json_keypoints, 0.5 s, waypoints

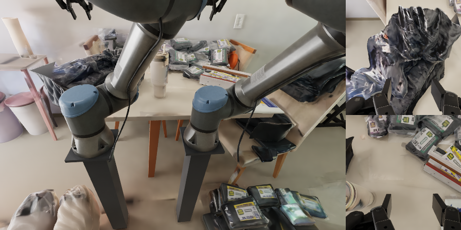R 385 -271 433, 48 1 -88, 3 -100 0, 57. L 367 278 412, 46 -4 -89, -3 -100 3, 56. Camera -474 -13 497, 80 -13 -59, -12 -99 6
{"right": {"points": [326.7, -272.6, 538.4, 383.3, -232.5, 433.2, 385.7, -309.3, 433.3]}, "left": {"points": [311.7, 282.7, 518.2, 365.8, 240.0, 412.8, 368.2, 315.7, 410.6]}}

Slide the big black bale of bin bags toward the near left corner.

{"right": {"points": [352.1, -250.4, 535.5, 403.9, -234.2, 428.0, 405.5, -254.5, 427.6]}, "left": {"points": [300.2, 295.2, 505.9, 354.5, 276.4, 400.1, 355.6, 296.5, 399.0]}}
